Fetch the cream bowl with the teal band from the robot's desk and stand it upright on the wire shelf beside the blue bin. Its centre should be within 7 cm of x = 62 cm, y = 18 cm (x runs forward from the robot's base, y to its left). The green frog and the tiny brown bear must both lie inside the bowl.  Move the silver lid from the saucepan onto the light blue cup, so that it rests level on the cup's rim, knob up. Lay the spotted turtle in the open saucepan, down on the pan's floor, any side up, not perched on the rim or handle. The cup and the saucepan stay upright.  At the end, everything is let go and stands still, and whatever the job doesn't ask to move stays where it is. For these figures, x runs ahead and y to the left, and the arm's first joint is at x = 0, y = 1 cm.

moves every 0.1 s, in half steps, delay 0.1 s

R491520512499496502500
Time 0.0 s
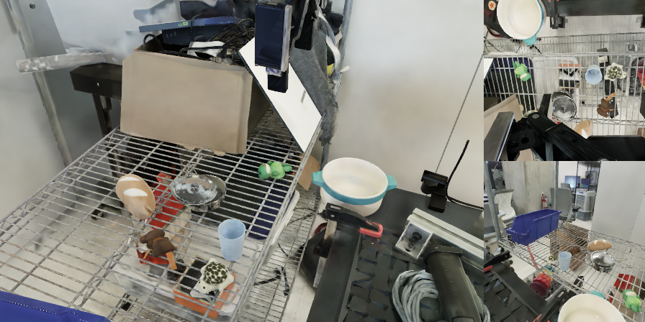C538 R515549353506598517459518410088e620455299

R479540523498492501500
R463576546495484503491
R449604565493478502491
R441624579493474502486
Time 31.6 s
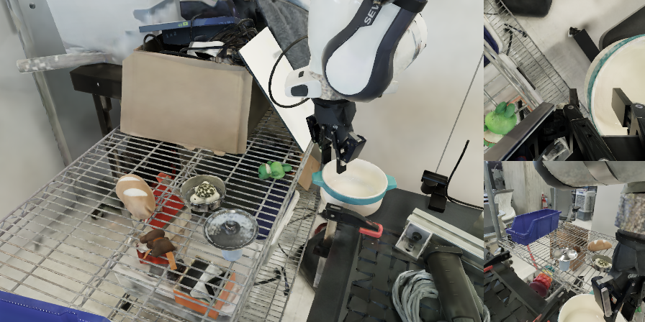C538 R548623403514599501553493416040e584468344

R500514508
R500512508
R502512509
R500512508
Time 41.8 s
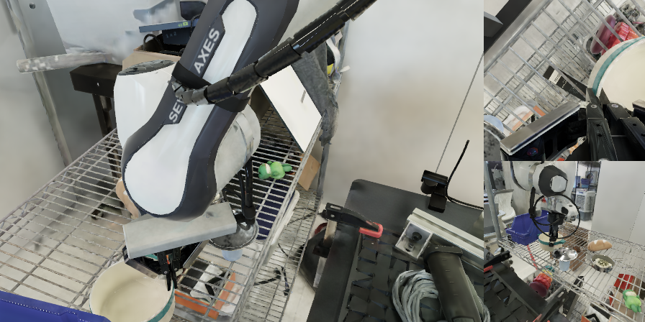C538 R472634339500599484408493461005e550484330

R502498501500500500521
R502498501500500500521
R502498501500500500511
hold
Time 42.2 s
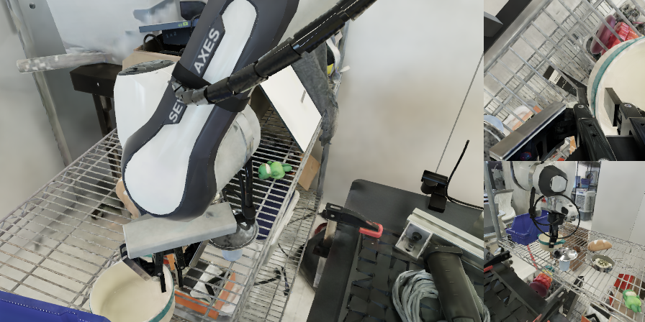C538 R472634339500599484408493461025e550484330

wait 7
R504486501
R503472503
R505456505
R507446506
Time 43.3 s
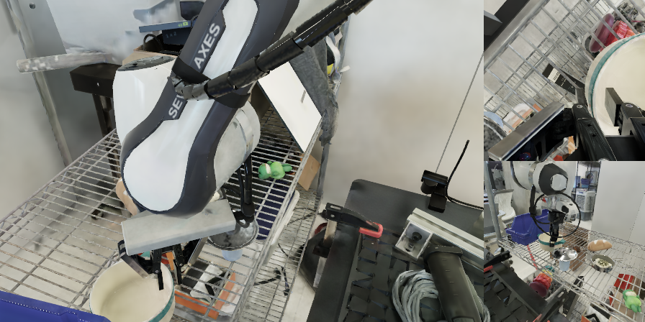C538 R471632339499599485408493461026e551483330

R505436520502494499508
R501428535507488498508
R484450574511480499520
R468476609515472498513
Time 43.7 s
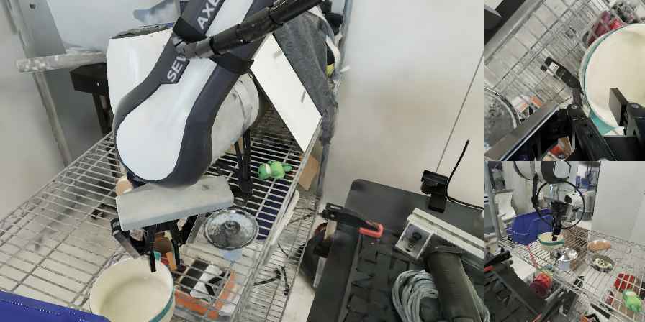C538 R470621344498599487410492457036e554479329

R455520629518470496524
R445556632519470497514
R452586599516474496518
R460600564512478495510
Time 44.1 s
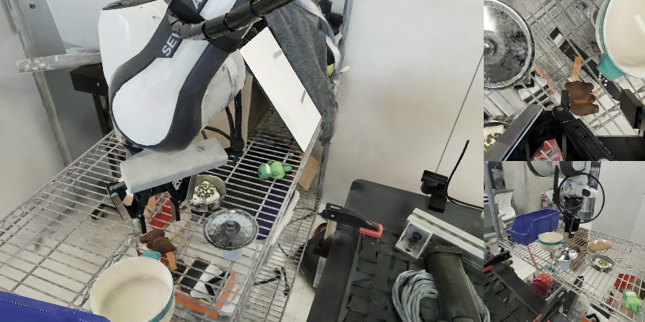C538 R465621360498600495416496446058e553481331

R470580533507484496506
R474554520507490498500
R478530513504494499500
R482516512504496499500
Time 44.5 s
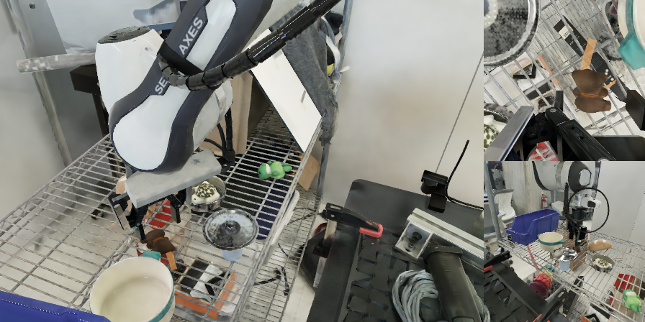C538 R463630365500600498420499440066e548489334

R485514510
R489514509
R492516506
R497514503
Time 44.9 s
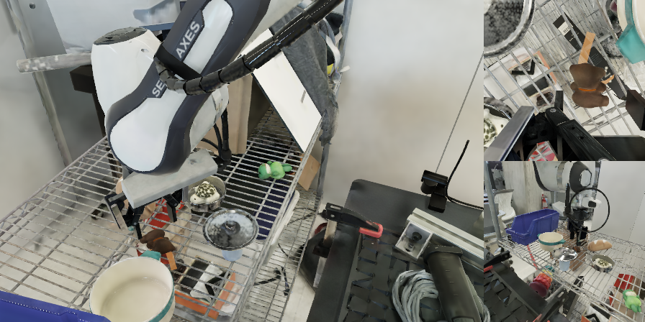C538 R461630366500600499421499439066e547490335

R498508501
hold
hold
R502496499
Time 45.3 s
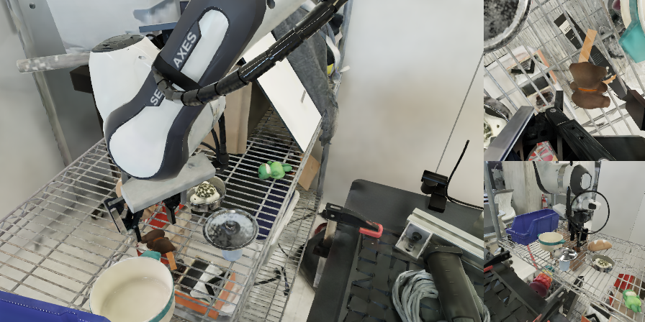C538 R461632366500600500421500438066e546492335

R504496499
R505498497
R505498497
R504498499
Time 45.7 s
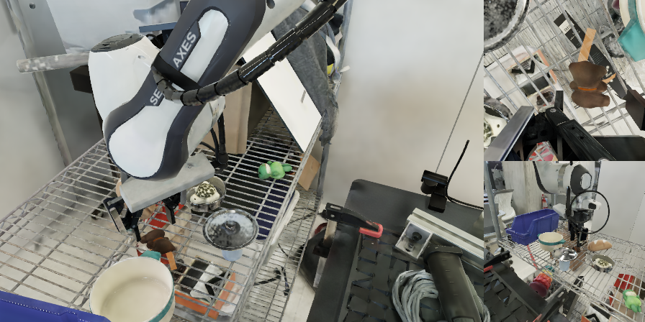C538 R460632366500600500421500439066e546492335

R504496499
R502496499
R502496499
R500512500
R498524501
R497534503
R495540505
R490534506
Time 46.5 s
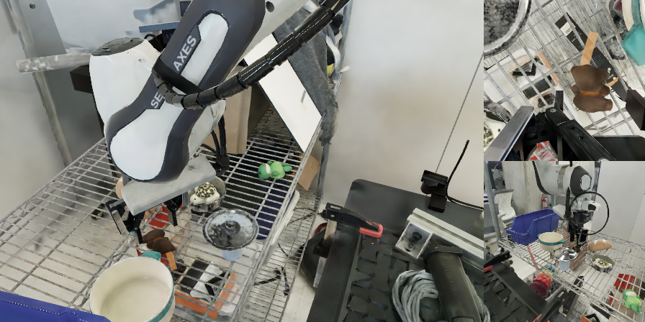C538 R462634366501600500421501439066e545493335

R488532505
R486528505
R486530505
R489530503
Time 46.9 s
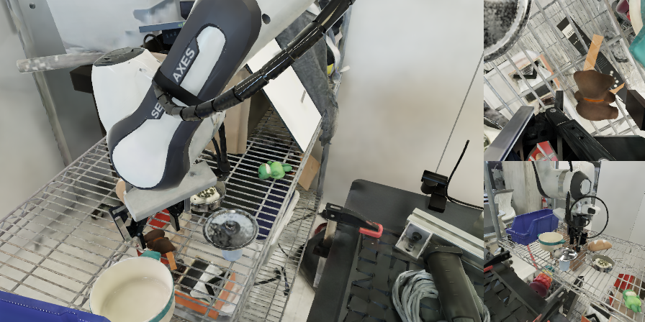C538 R462637366503600499421501439066e544495336

R489532503502498507500
R489526503502498507500
R489520503
R489514503
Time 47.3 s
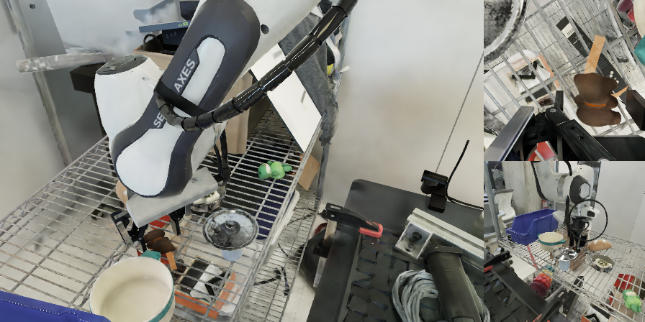C538 R462640366502600499421501439066e544496336

R489512503
R489510503
R491510504
R495508503
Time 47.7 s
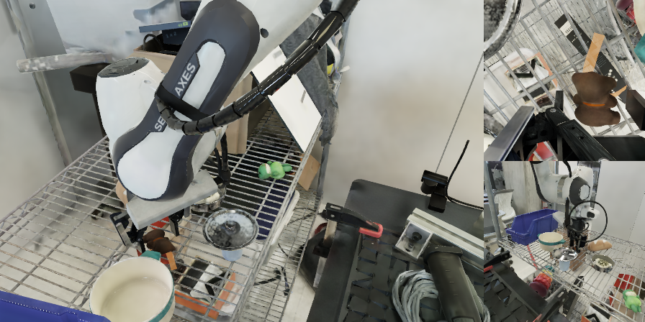C538 R461641366500600500421500439066e543497336

R497506503
R498502501
hold
hold
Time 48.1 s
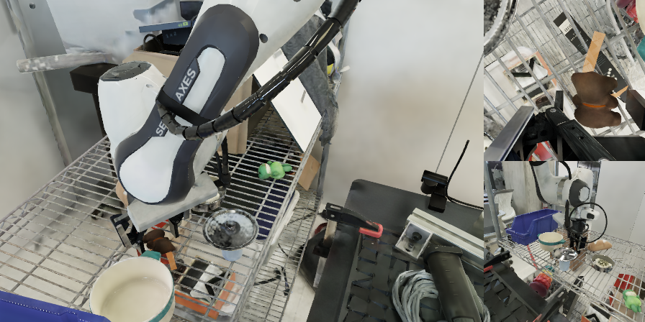C538 R461642366500600500421500439066e543498336

hold
hold
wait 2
R500500500499500498460
R502500501499500498460
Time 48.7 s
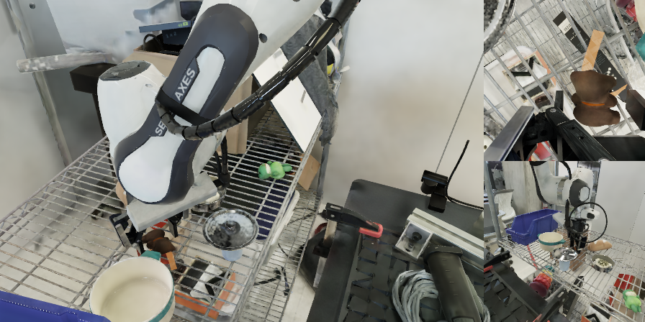C538 R461642367499600500421500439064e543498336

R502500501499500498460
R502500499499500498460
R502500499499500498460
R502498499498500499464
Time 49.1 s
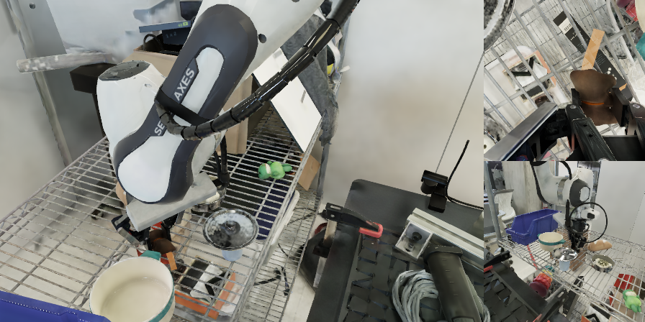C538 R461642367500600500421500439036e543498336

R501498498500500500464
R501500498500502500464
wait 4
R492478500500500500490
R483458502500498500490
R470422502500492500490
